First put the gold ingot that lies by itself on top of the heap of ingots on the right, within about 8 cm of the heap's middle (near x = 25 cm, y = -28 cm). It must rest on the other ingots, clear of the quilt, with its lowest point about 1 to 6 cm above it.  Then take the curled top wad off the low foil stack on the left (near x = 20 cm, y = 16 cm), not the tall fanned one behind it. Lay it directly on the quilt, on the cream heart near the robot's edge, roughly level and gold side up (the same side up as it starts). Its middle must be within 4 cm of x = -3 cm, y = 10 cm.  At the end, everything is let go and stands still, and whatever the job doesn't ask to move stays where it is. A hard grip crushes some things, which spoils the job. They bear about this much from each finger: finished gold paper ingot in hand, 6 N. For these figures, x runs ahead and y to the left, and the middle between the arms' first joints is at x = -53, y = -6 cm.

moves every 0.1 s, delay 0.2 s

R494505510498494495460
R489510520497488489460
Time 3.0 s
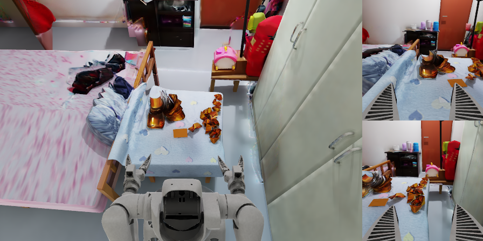C557 R562790377500538592600495502119e538738218 L432787380500536593600499501119e444738219

R486510526497485487461
R485509527497485487485
R485510527496485487494
R486510528496485487500
R487510528497485487500
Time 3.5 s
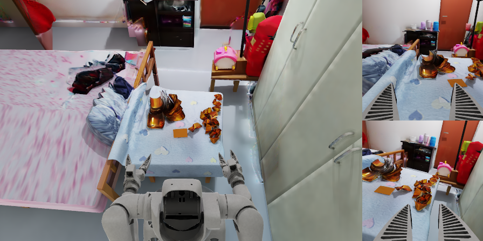C557 R556795387489546588595478524059e553754226 L432787380500536593600499501119e444738219

R488510528497485486500
R488510528497486486500
R487509528497486487500
R488509527497485486500
R489509528497485486500
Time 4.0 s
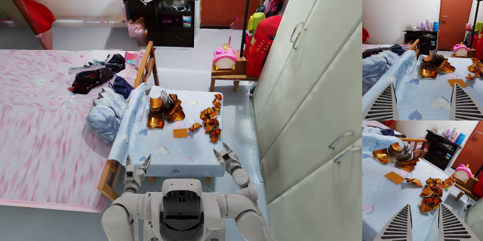C557 R549801400478556580578461549059e576768249 L432787380500536593600499501119e444738219

R490509528497485486500
R491508529497486486500
R492507530497486486500
R493506531498486486500
R494505532498486486500
